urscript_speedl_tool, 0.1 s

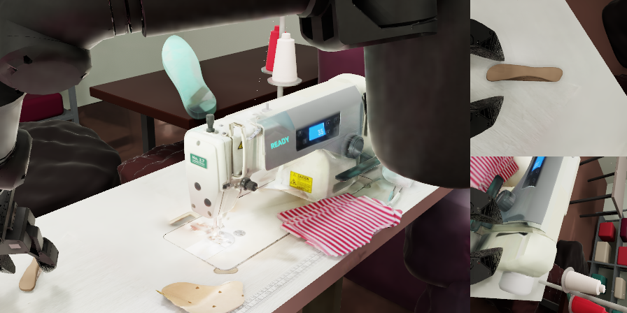R 382 324 1194, -77 57 28, 33 -2 94, 33. L -344 535 775, -2 85 53, 100 0 4, 51. Camera 570, 0 39 92, 100 0 0

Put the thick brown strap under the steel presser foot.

speedl(in_tool([0.000, 0.000, 0.000, 0.00, 0.00, 0.00]), a=5) # right
rq_move(167) # right
speedl(in_tool([0.006, -0.012, 0.013, 0.00, 0.00, 0.00]), a=5) # left
rq_move(116) # left
